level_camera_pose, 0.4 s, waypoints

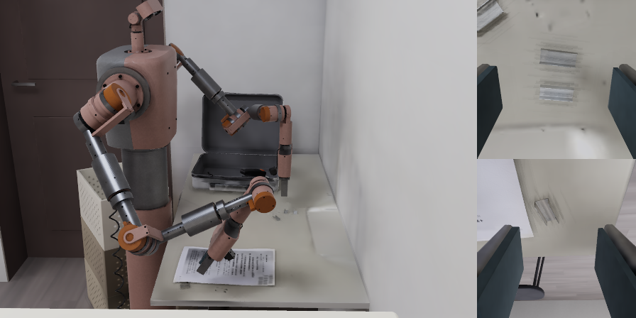R -97 799 1329, -53 85 6, -10 1 -100, 32. L 167 789 1836, 0 100 -1, 11 1 99, 50. Camera 879, 0 34 94, 100 0 0
R476700582447585506490501400032 L542697709500600499511501599050

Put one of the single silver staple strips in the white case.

L544717709500600500520500598050
